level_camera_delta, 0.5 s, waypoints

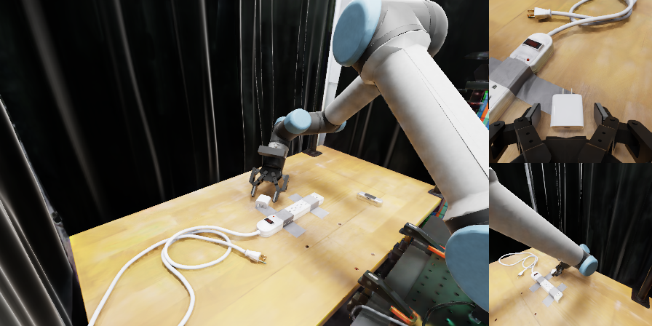R 76 485 728, -29 70 -65, -91 0 41, 68. Camera 515, 1 44 90, 100 -1 0

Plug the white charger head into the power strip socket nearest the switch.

R498506495500500500495
